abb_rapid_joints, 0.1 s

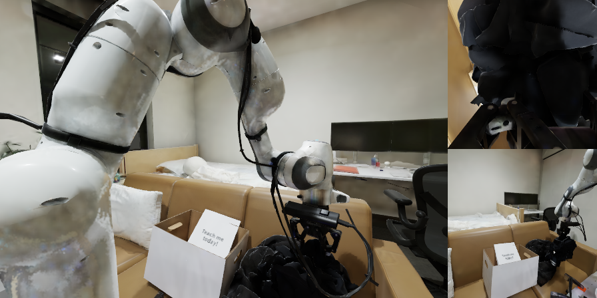R joints -33 25 0 -123 3 148 -20, 468 -317 352, -1 1 -100, 27 96 1, 56. Camera -121 -304 721, 90 44 -8, 44 -90 -1
MoveAbsJ [-33.3,25.1,-0.5,-123.5,3.2,147.8,-19.6], vmax, fine, tool0;
g_MoveTo 55.7;

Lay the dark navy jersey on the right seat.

MoveAbsJ [-33.8,31.1,-0.4,-120.4,3.1,151.5,-20.8], vmax, fine, tool0;
g_MoveTo 16.4;
